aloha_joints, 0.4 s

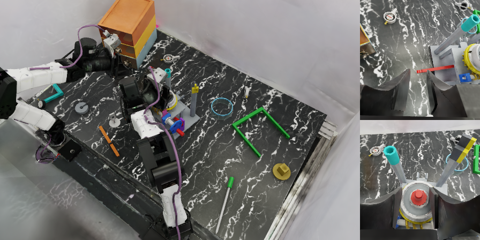R joints 60 107 75 2 58 27, 361 34 184, 96 -4 -26, -4 -100 -1, 50. L joints -2 69 38 6 20 -9, 358 228 174, 84 -38 -39, -29 -92 28, 30. Camera -167 -423 1105, 42 31 -85, 60 -80 1
[-0.037, 1.196, 0.662, 0.105, 0.347, -0.154, 0.33, 1.042, 1.868, 1.305, 0.039, 1.009, 0.476, 0.56]

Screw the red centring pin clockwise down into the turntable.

[-0.037, 1.196, 0.662, 0.105, 0.347, -0.154, 0.33, 1.044, 1.873, 1.311, 0.014, 1.037, 0.496, 0.55]
